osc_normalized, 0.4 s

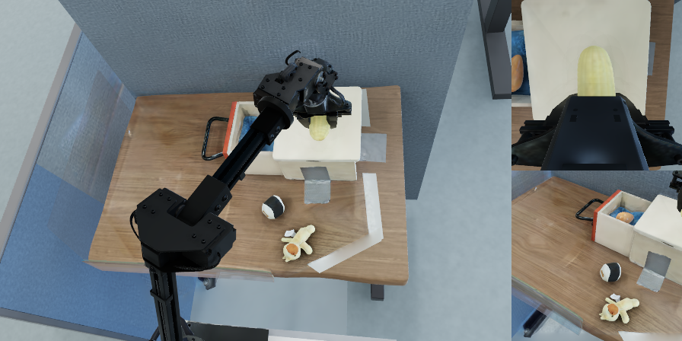R 399 -164 161, 20 0 -98, 2 -100 0, 32. Camera 12 -251 767, 42 26 -87, 15 -97 -21

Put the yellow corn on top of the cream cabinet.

[0.075, -0.162, -0.099, 0.001, 0.000, -0.001, 0.25]
